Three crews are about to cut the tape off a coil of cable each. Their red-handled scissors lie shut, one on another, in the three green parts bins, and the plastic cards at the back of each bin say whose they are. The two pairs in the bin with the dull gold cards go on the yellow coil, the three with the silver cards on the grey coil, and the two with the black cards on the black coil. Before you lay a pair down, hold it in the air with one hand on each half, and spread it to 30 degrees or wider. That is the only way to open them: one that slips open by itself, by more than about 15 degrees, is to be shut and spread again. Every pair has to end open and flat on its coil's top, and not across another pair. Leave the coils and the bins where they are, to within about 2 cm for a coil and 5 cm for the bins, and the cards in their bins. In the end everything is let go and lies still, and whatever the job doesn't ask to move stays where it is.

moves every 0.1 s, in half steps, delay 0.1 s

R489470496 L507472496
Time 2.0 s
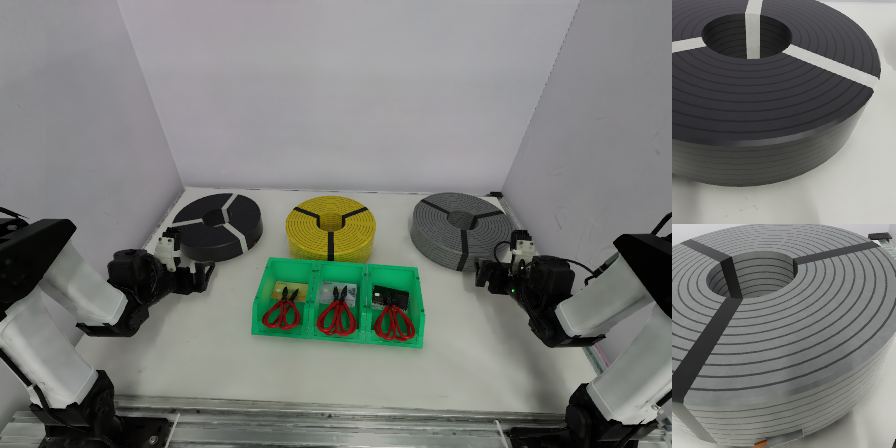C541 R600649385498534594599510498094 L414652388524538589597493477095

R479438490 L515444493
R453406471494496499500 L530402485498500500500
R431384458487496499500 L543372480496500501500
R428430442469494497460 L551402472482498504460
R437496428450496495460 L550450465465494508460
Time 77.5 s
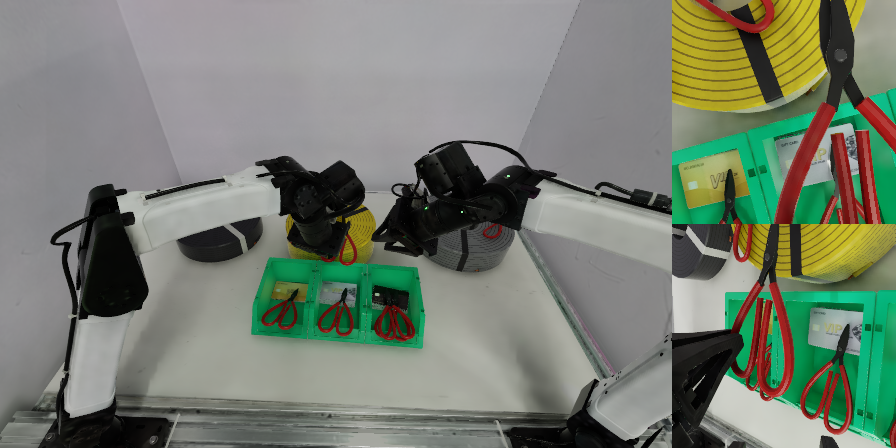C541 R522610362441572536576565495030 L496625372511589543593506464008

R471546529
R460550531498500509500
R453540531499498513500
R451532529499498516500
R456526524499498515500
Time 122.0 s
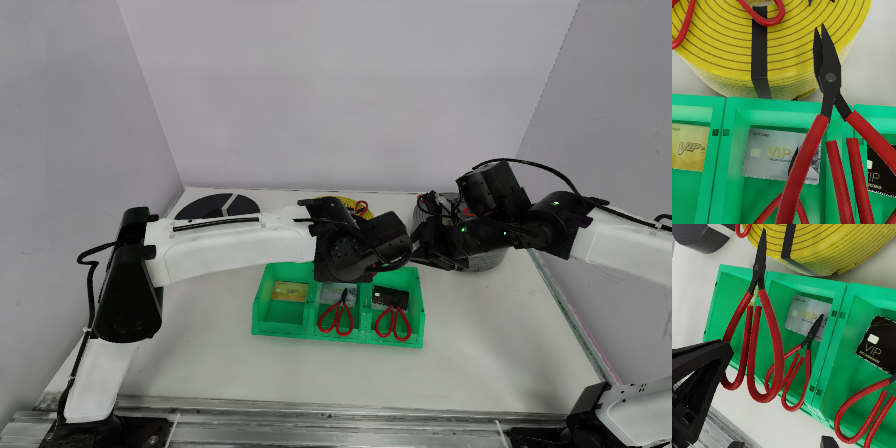C541 R533612354436568536576562518031 L505625360499576565600504498008

hold
hold
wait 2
R487516517498504502500
R476530532499506504500
R456540544499504513500
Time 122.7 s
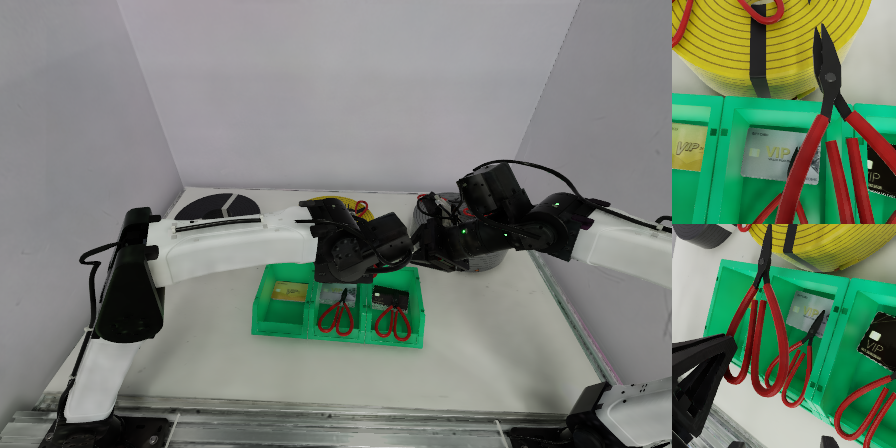C541 R533612354435568535576562519031 L505625360499576565600504497008

R442542554500504518500
R439532550501502522500
R441518539499498523500
R446506526496494521500
R455504518494494520500
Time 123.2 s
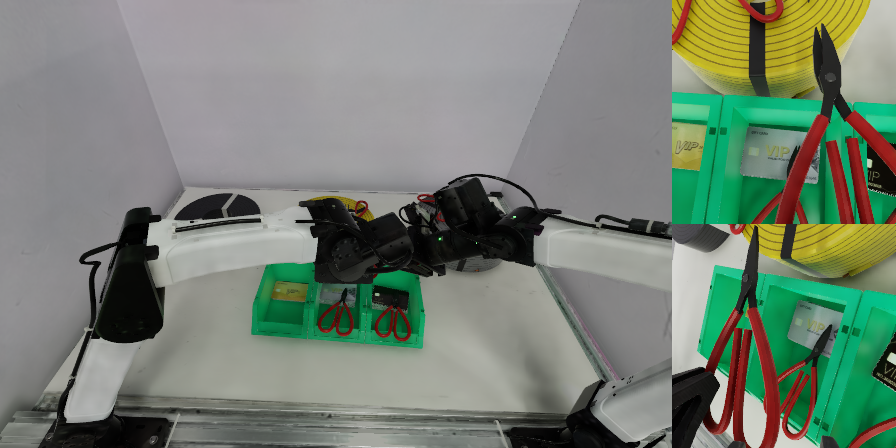C541 R525622359432565533572567518031 L505625360499576565600504497008

R466508514494494511500
R476508511495498507500
R482512512495498503500
R485510514494500501500
R485512514494500499500
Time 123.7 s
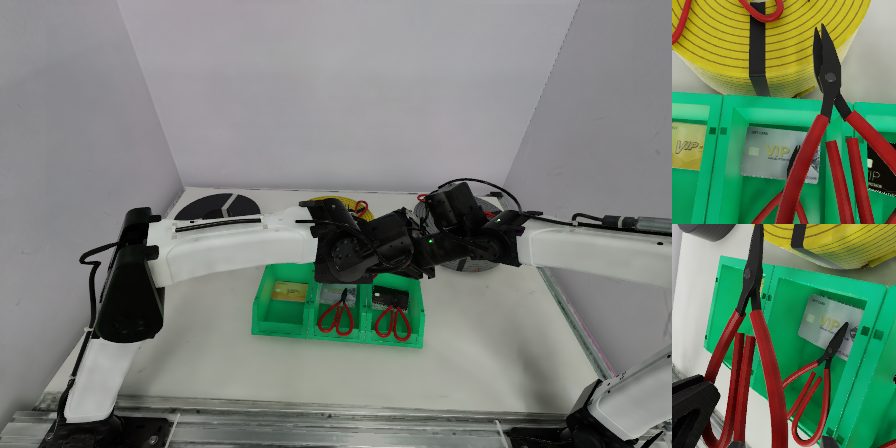C541 R522625360429564528570570517031 L505625360499576564600504497008

R487510515496500499500
R487502515
R490498512
R490496510
R490494510
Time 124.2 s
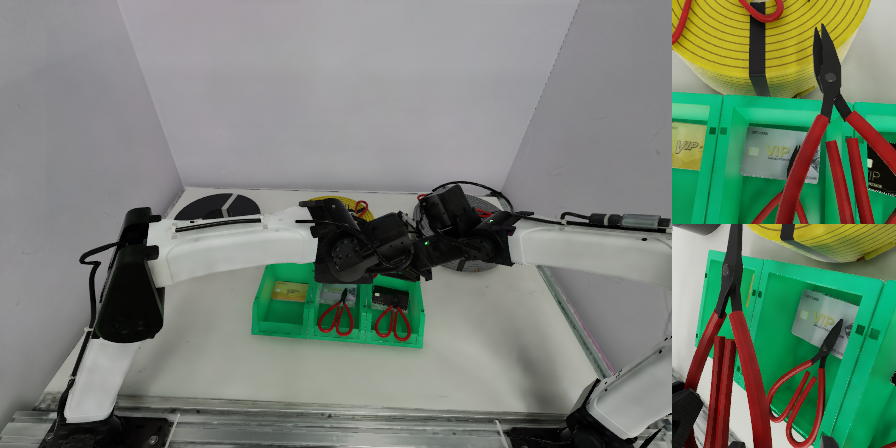C541 R521628360430566526571569516031 L505625360499576564600504497008

R490494512
R490494512
R492496510
R497498505
hold
hold
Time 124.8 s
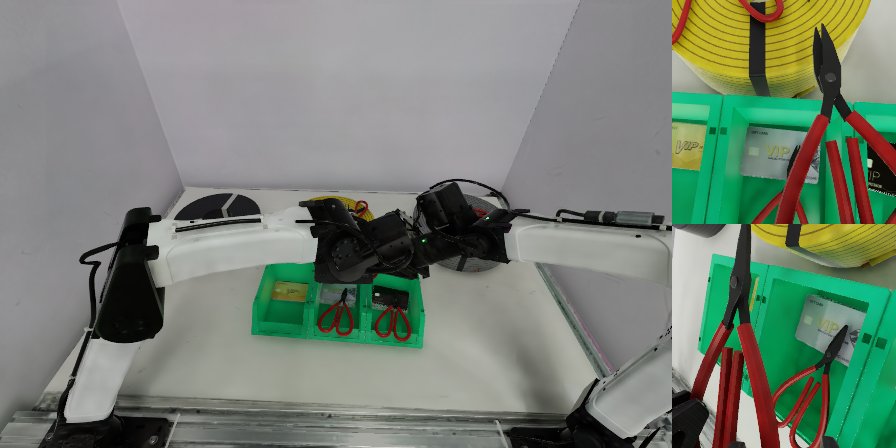C541 R520627361429566526570569516031 L505625360499576564600504497008

hold
R500498502498502500470
R500498502498502500470
R500500502498502500483
R500500500498502498492
R502500500498502498492
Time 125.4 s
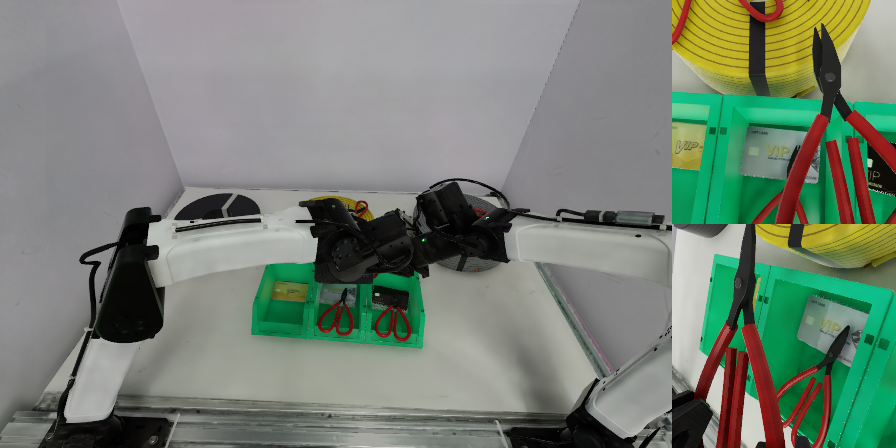C541 R520627361429565526570570516009 L505625360499577564600504497008

R502500502498502498492
R510500506500486500492 L491498504502514500493
R519500510500472500492 L481498508502528500493
R521500512500456502492 L476496511502542502493
R529496518501452504492 L479490517502550502493
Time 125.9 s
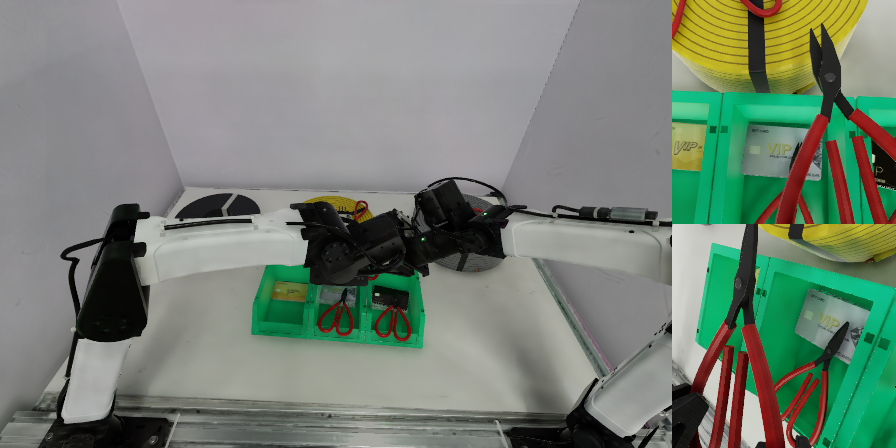C541 R520628361428566520569569521009 L503626359503577564600502492008

R535496521500450502492 L486492521502554502493
R537500519500450502492 L490496521500556500493
R533502509498464500492 L499498513500542500493
R526504498498478500492 L507498503500530500493
R522504489498490500523 L513500495500518500493
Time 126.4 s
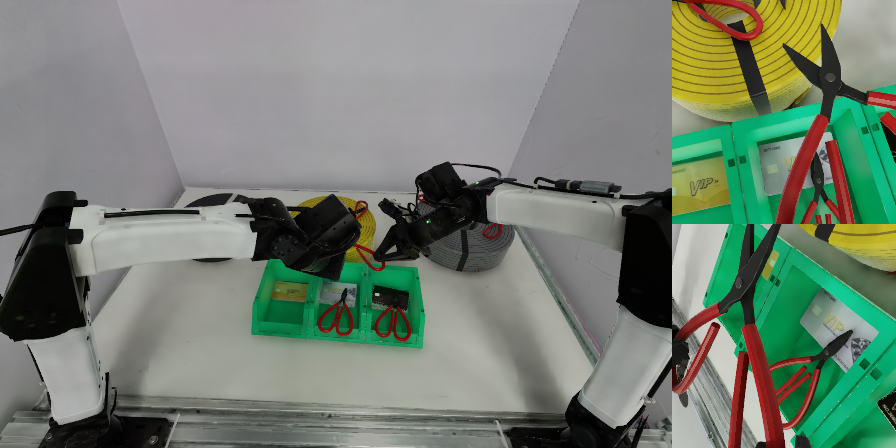C541 R522627367424565501560570538009 L497625364519576562595503468008

R518504490498494500523 L510500498500510500493
R512502491498496500521 L507498496500508500493
R508502492 L510494498
R507500492 L510494498
R505500493 L508494500
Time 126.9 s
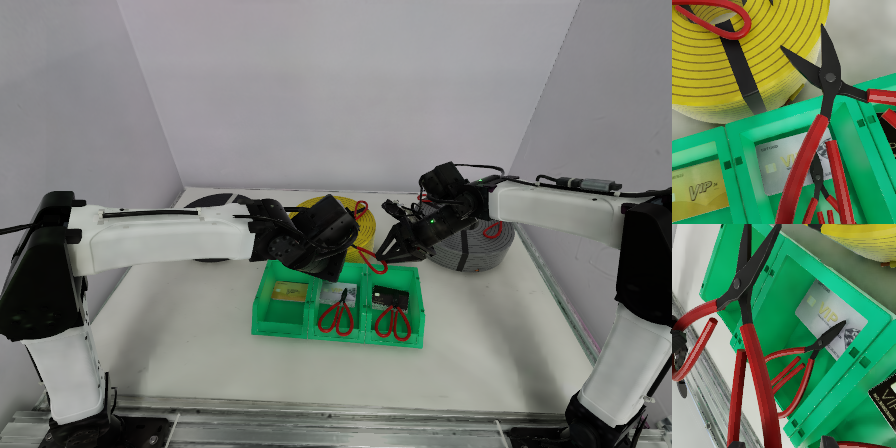C541 R525627366424565498559570539031 L497626363522577560592504461008

R503500493 L506494501
R509488502507502496500 L504494501
R518476508515508493500 L502494502
R528460516524514489500
R537444527535520484500
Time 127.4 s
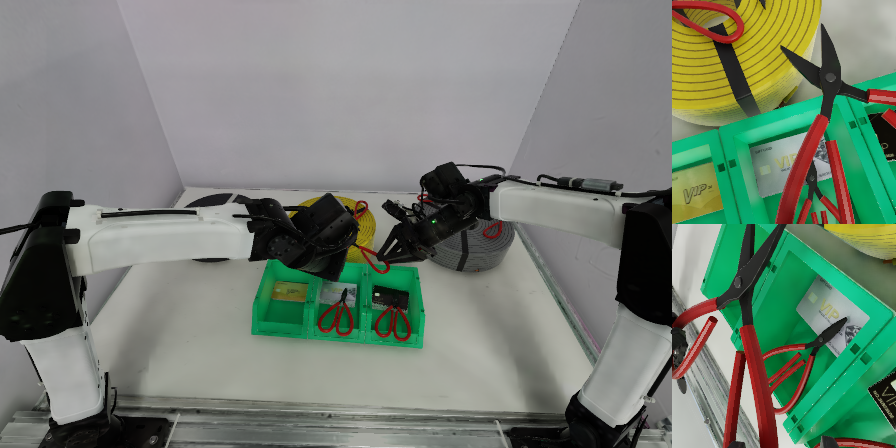C541 R525627366424565497559570540031 L498625363523577560592503460008

R540448522537524480485 L472504512500496500493
R541460518534528476485 L446506526
R531484512522524479490 L449504521
R525508494511526477500 L442498533500494500493
R515524476505528474500 L442498535
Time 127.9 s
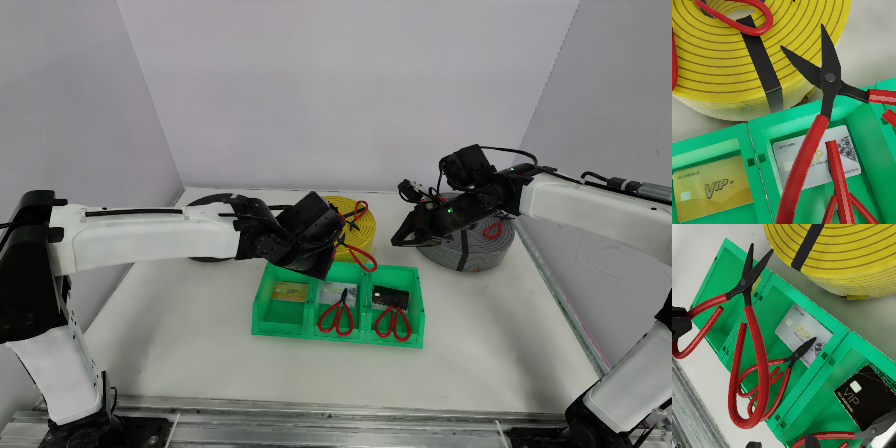C541 R532617368430570518568557546017 L491626366522577560593503463008

R514532460500532471500 L430508538500496500493
R511518473502528479500 L446510526
R516512478504530479500 L446504532500498500493
R520518479503534477500 L446504532502498500493
R519528465500536473500 L432510535
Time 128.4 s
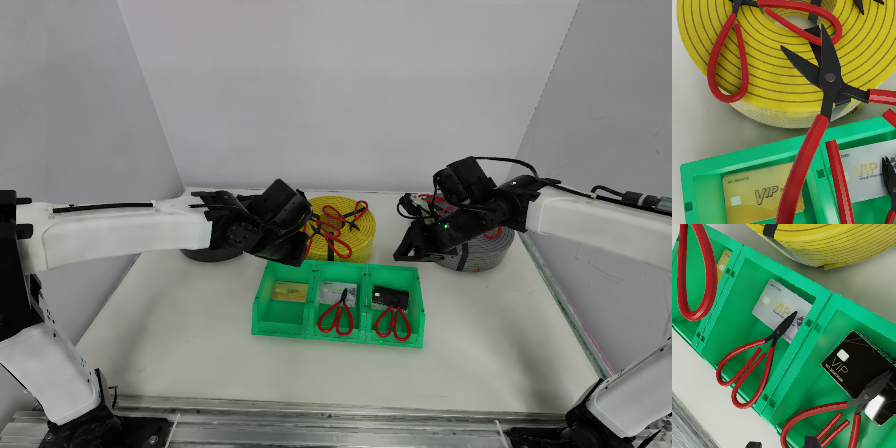C541 R533622361442578523579548538017 L479626372520576561594502467008

R516520472502530479500 L447508530
R519518475504532479500 L446506532500498500493
R524518478503536477500 L448506534
R523524466503538475500 L434512535500500500493
R519518473504532479500 L447510530
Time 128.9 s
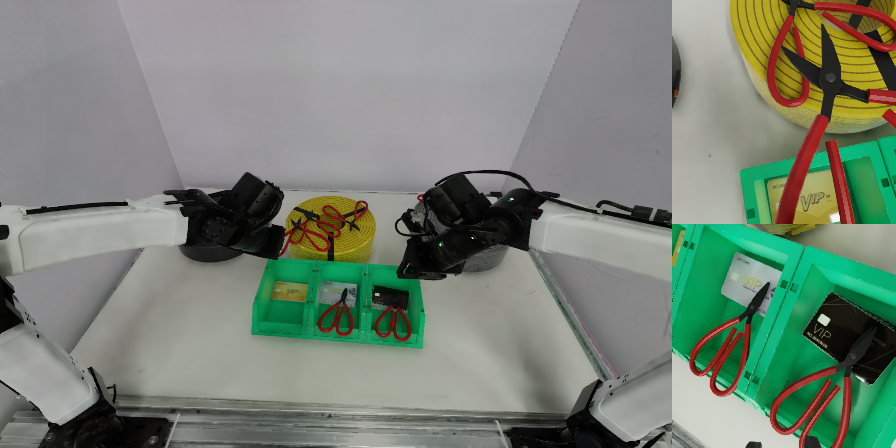C541 R534626353455585527588538528017 L466627378518576562595502470008

R525520476504534479500 L448506532500500500493
R528518478505536476500 L450506533500500498493
R528524467505538474500 L436510536
R525516474506532478500 L447510530
R527518476507534476500 L447508530500500500493
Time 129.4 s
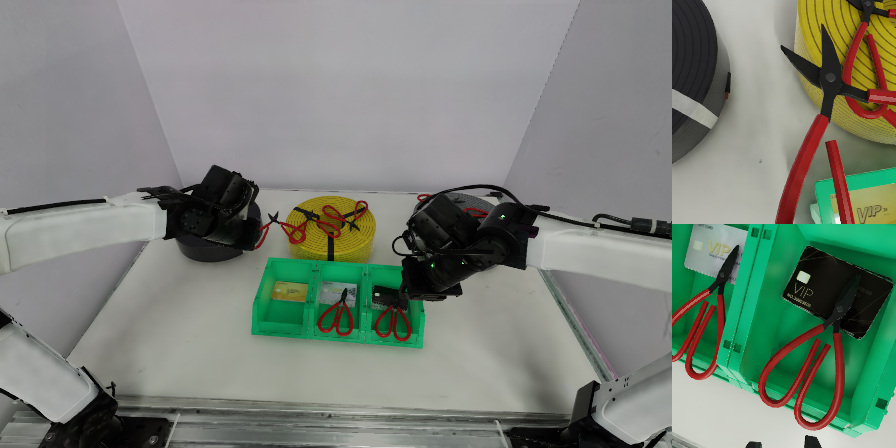C541 R534630345469590530595527517017 L451628385515576563597502475008

R532520477507536476500 L451508531
R530524467508538472500 L438512536500502500493
R525522476507532476500 L449510529
R529524481507532476500 L448508532500500500493
R528524488507532476500 L450508531
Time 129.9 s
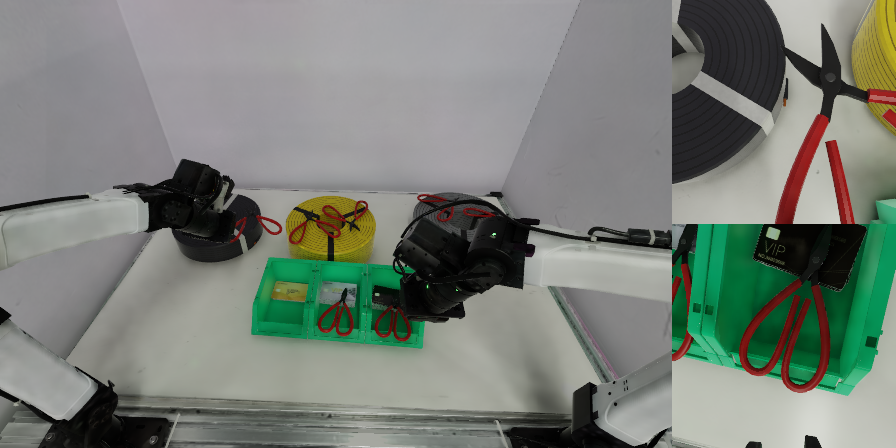C541 R536633337482593531598518505017 L438629391511576564598503479008

R527524482509532474500 L439510538500502498493
R522518487509526477500 L450510531
R519508502511520483500 L450514533500502498493
R516496515514516491500 L452518535498504498493
R510494518515512493500 L442520543497502497493
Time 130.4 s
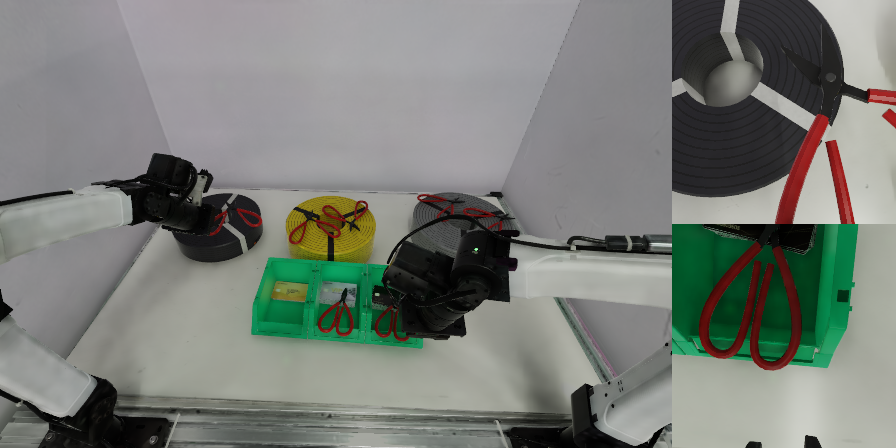C541 R538638332494595530600508496017 L426628396510575565598503482008

R508492519515510493500 L451522537
R508494517513510493500 L452520541
R507494515513508493500 L455510547500504498493
R505494513509506496500 L443506557502504498493
R502496510507502496500 L454502551
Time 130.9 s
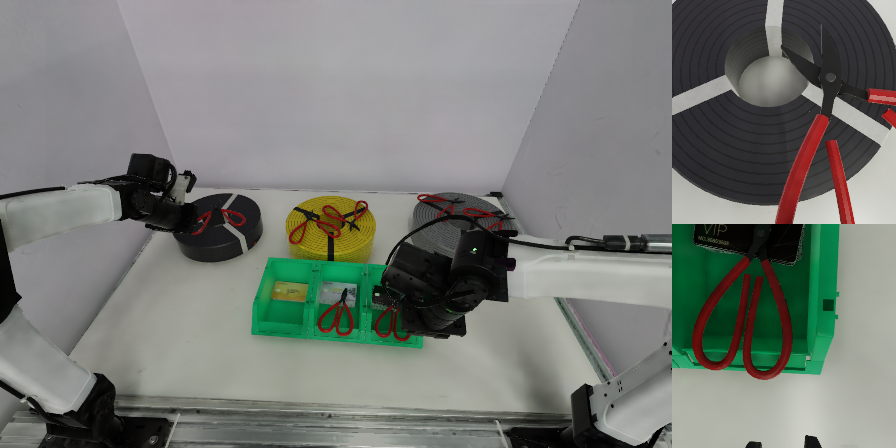C541 R539637333497594534599506491017 L413631400508577564599502485008

R501496506 L450504552503502497493
L452504551503504495493
L441506558503502495493
L452506551
L453524547
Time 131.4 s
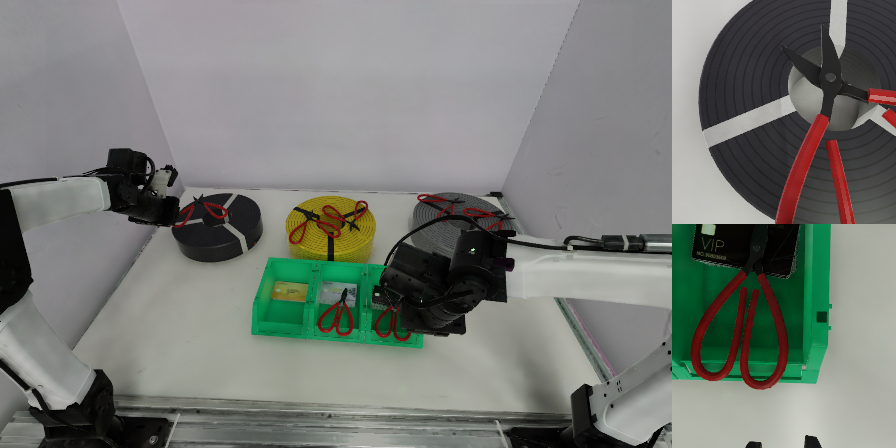C541 R540636334499593537599505490017 L400632407505576564599503489008

L462538543501504496493
L474538540501506496493
L485548536501506496493
L494546530503506497493
L504548526505506497493
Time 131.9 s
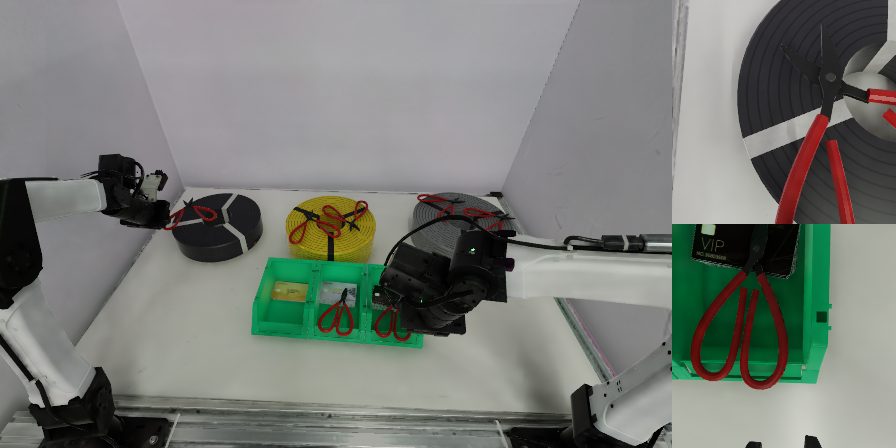C541 R540636334499593537599505491017 L392638411504577564600503491008

L506548517501506496493
L506556509497504495493
L506552509497504495493
L506552507497504495493
L507552505497504495493
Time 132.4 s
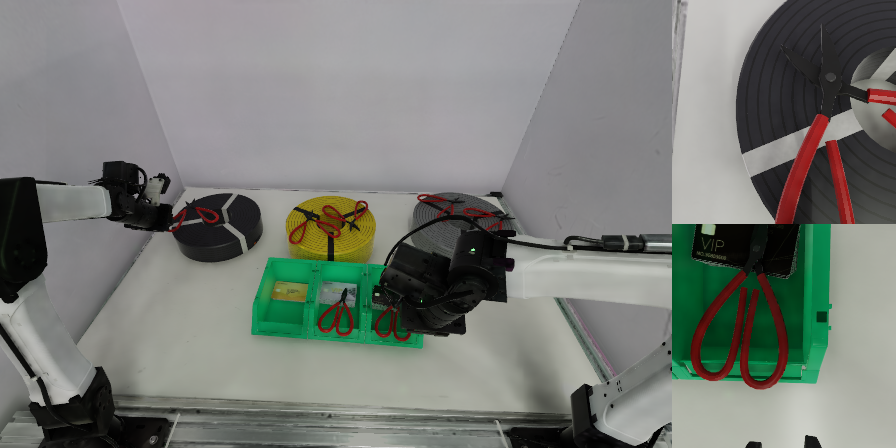C541 R540636334499593537599505491017 L392642413504575566599503490008

L507550505495504495493
L507550505495504495493
L505548505495504495493
L507546503495504495493
L507542503495504495493
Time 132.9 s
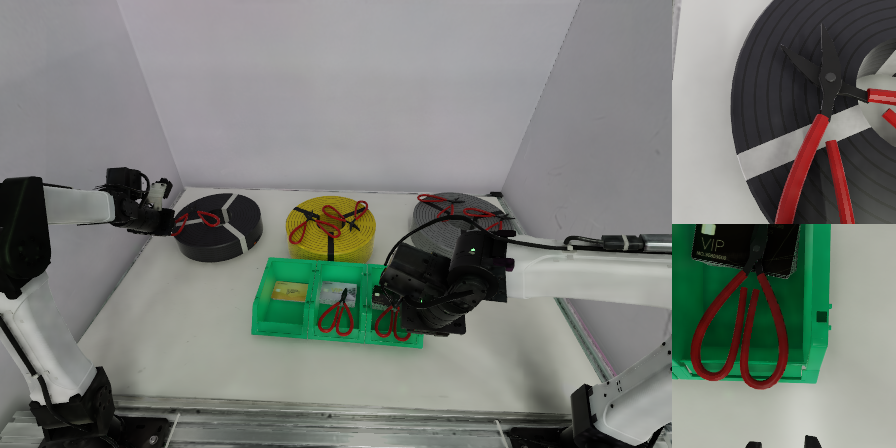C541 R540636334499593537599505491017 L392645414504575567599504490008

L507536503495504495493
L507534503495504495493
L506534501495504495493
L506534501495504495493
L506532499495504495493
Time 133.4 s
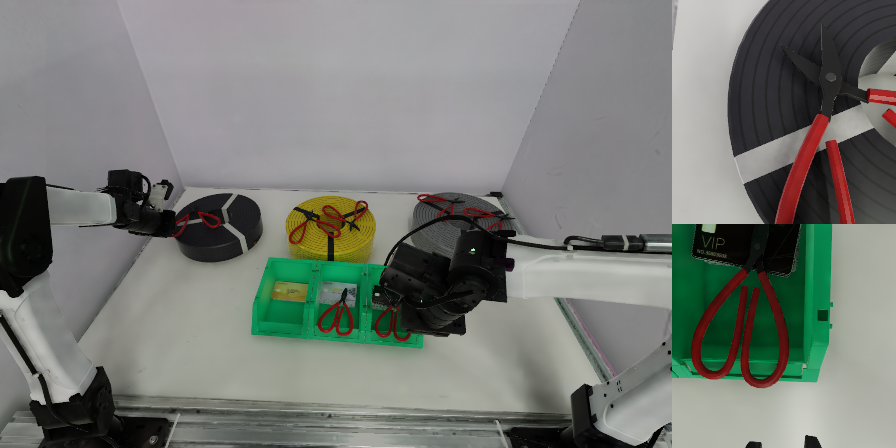C541 R540637334498593536599505491017 L392647414505574567599503489008

L503520497
L502504500
hold
hold
hold
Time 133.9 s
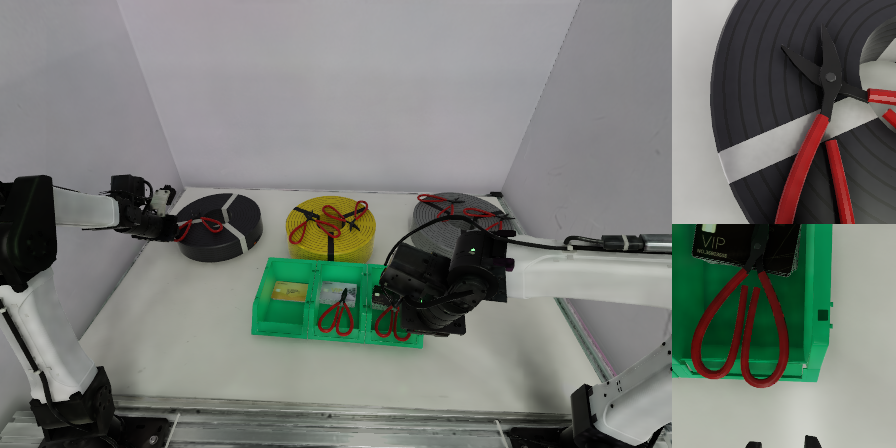C541 R540637334498593536599505491017 L392650414507576565599501488008

hold
L500498500500498500514
L500498500500498500509
L500498500500498500507
hold
hold
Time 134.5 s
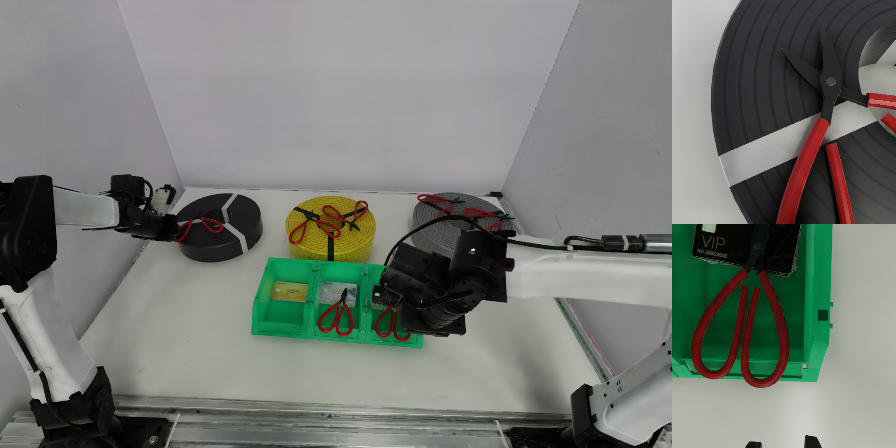C541 R540637334498593536599505491017 L392650414507575565599501488017

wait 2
R483506518510498510500 L500476498504500501500
R468510533523498520500 L498450498513500501500
R473520553536502517500 L500422492517500502500
R484520569548506512500 L504398483523500503500
R488502566545508509500 L505410487519500504500
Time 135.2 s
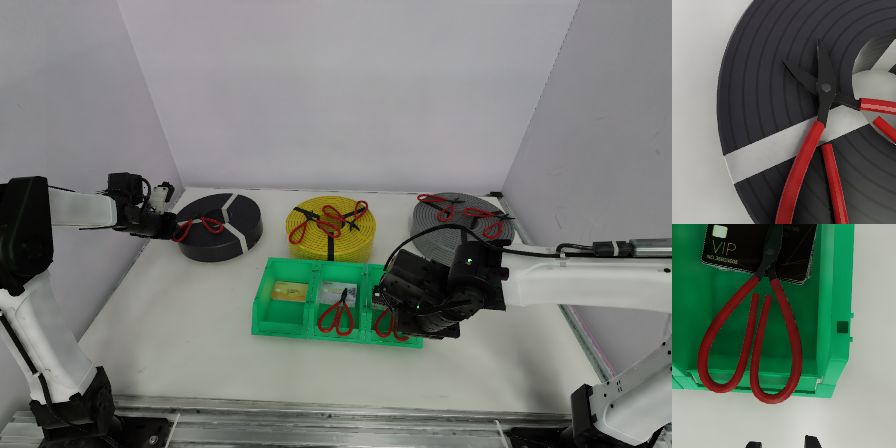C541 R538641336495591541599509492017 L392646414507573568599502488017

R492508555535508503500 L512438461506500501515
R495514542526506496500 L515472446494498499515
R501528533519506492500 L517494429483498498510
R507536523512506487500 L517496429483498498500
R512532518510506488500 L517494439485498499500
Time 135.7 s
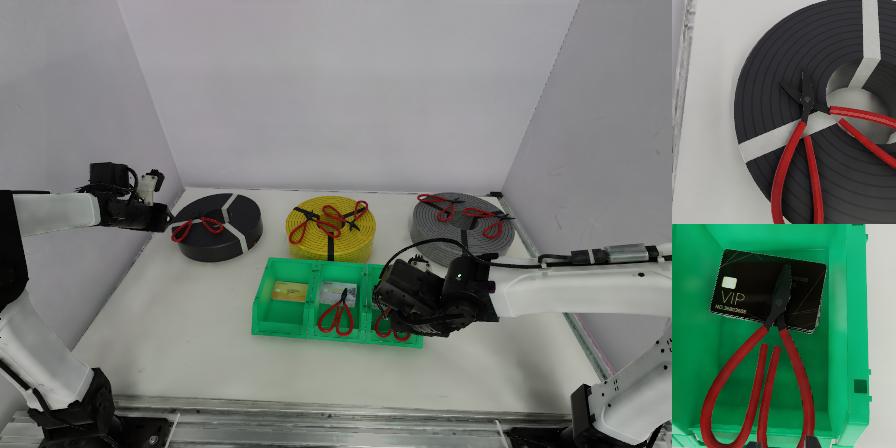C541 R537644342496585553599510492017 L394634408506569572599503488031

R512526516508506488500 L515500448485498499500
R513522514508504488500 L513504454485498499500
R515520511506506489500 L510506461486498501500
R515518511506506490500 L508506463488498501500
R514516509506506490500 L509504465490498500500
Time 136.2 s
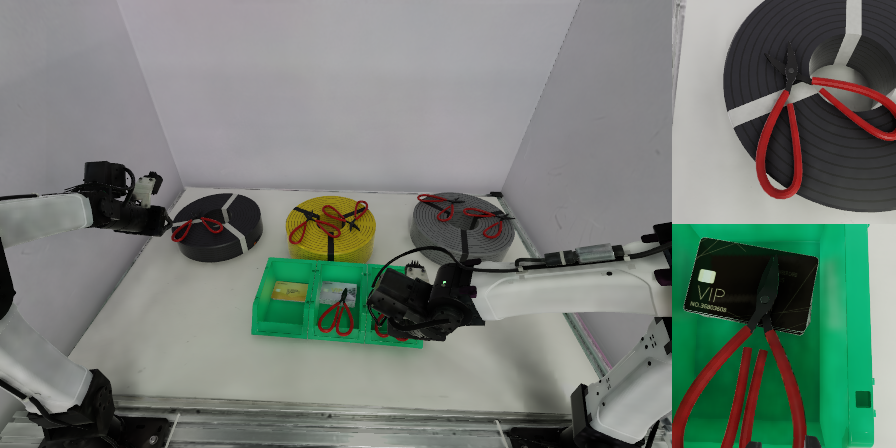C541 R538649343502585553600503491017 L396632401507572569599502488031

R514516509506506490500 L509502465490498500500
R516516509506506489500 L509502465490498500500
R514512509506506490500 L506502472492500500500
R512506510507506494500 L506504478494500501500
R512500508507504496500 L504506483494500501500
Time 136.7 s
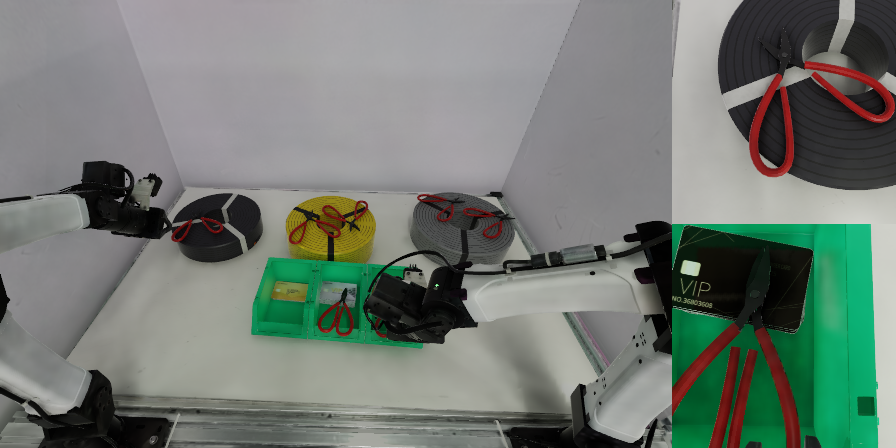C541 R538652343505585552600499491017 L397632398507574567599501488031

R510498508507504496500 L503506485
R512500508505504497500 L503504487
R510498508505506497500 L503504487
R510500508505504497500 L504502489
R510500506503504497500 L502502491
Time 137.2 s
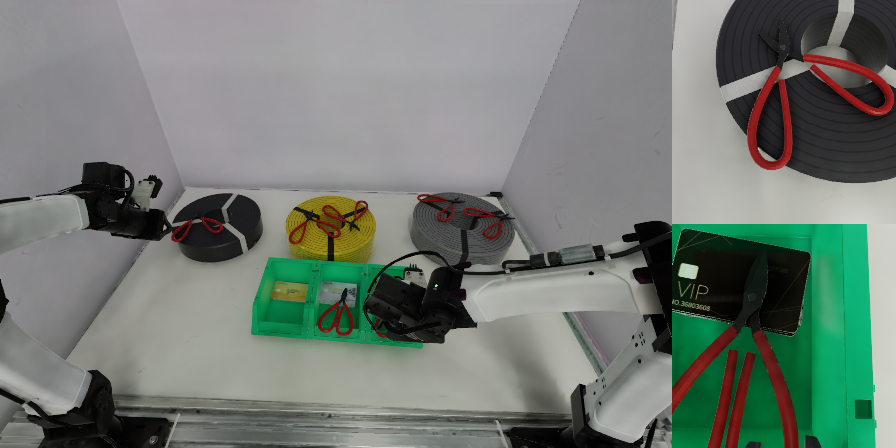C541 R539652344506584553600499490017 L397632396507575566599501488031

R507502505 L501502496
R506504501
R504504501
R504504499
R502504500
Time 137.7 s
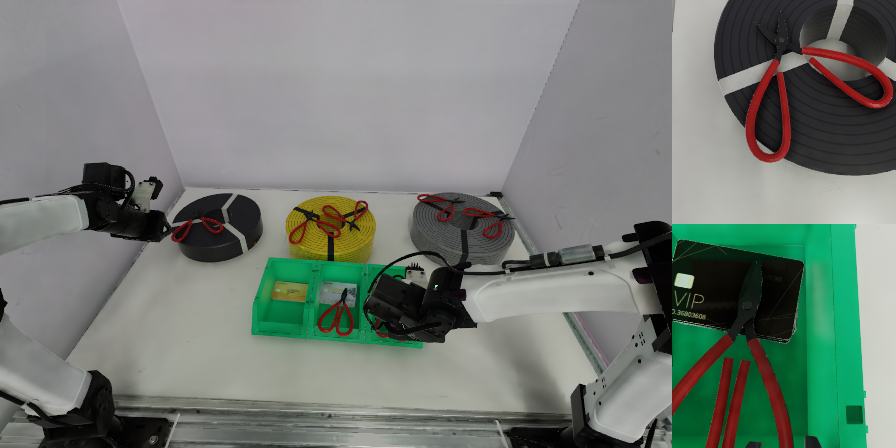C541 R539651344507583555599498489017 L397632395507576565599501488031

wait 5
R502508498500500498500
R503514497499500496500
R503520497497500495500
R504520499497500495500
R502518500497500495500
R500516500
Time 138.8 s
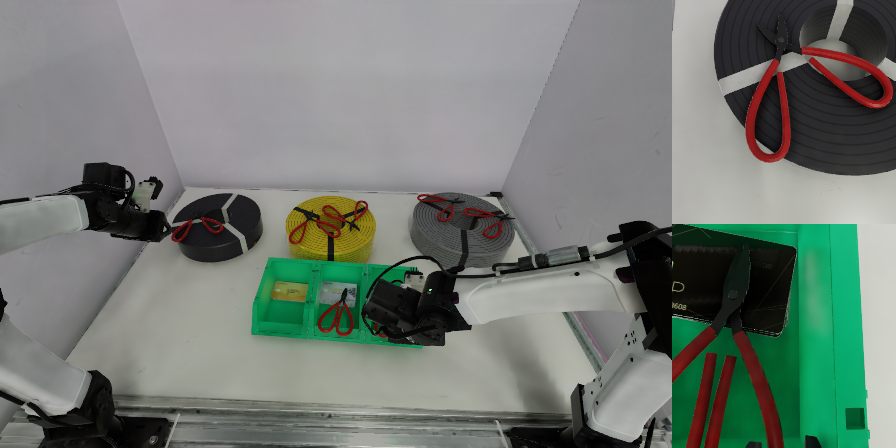C541 R540655344511584553599494489017 L397632395507576565599501488031

R500512500
R498506500
R496502501
hold
hold
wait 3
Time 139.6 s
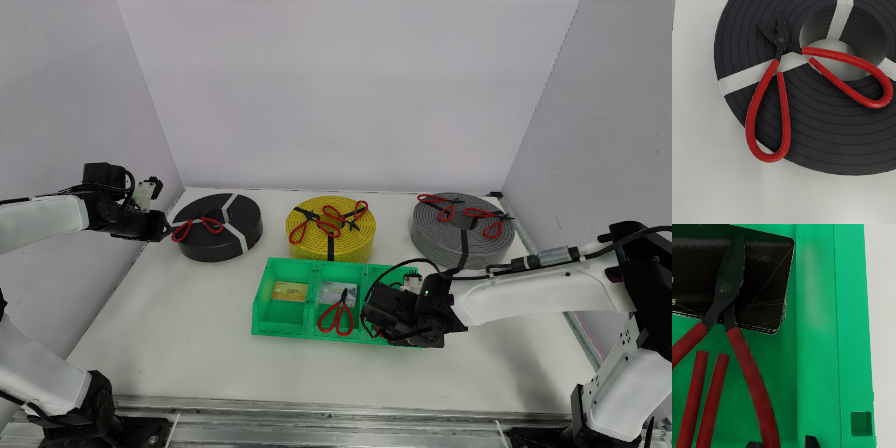C541 R541656344512584553599492489017 L397632395507576565599501488031

R498502498500500500484
R498500498500500500484
R500502498500500498491
R502500500500500498492
R502500500500500498492
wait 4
R498476502503502505492 L522492489496498493500
R497452505507502513492 L546484476493496485500
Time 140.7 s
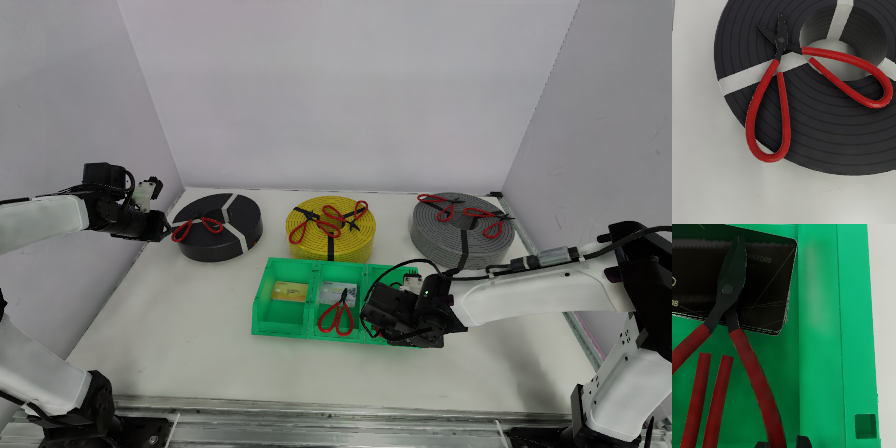C541 R541656344512584553599493489009 L397632395507576565599501488031

R495430505511502520492 L569476460489496478500
R492408508514502528492 L579468448486494474500
R486394509518502535492 L574464445486492472500
R488388509519502539492 L576466445483490471500
R492388508519502539492 L576470445481490469500
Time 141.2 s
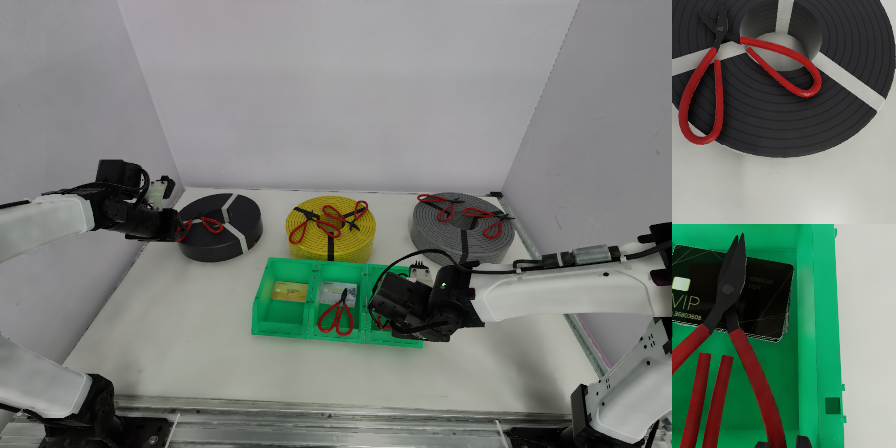C541 R541648344505583556599501489009 L411629390515577562599490489031

R493388508519502539492 L576468447481490469500
R488388509521500538492 L577460449483490469500
R480388512520496537492 L575454451483490469500
R475388518520494535492 L575452451485490470500
R450408533517486523492 L575454451483490471500
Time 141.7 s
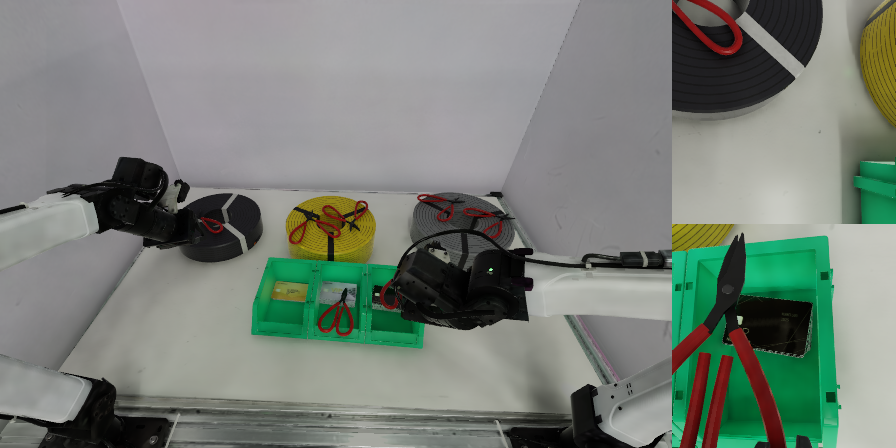C541 R540633344492578562598519490009 L426625381526579555596473493031

R426426547515478513492 L573456451483490471500
R410448558511472504492 L573456451483490471500
R422468546509474502492 L550462465487490478500
R420472544508472500492 L550462465487490478500
R416466545508470500492 L554460464489490476500
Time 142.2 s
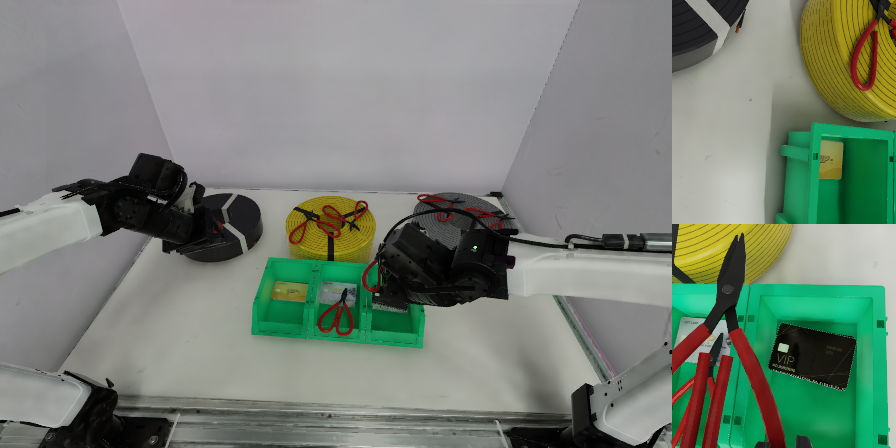C541 R531627351487576564598518499009 L440621374536579550591460498031

R398460559508468500492 L566456457488490472500
R416462549509474504492 L550460467491492477500
R418466546509472502492 L550458467489490478500
R418466546508470500492 L552456468489490478500
R402462556508468498492 L567452461488492474500
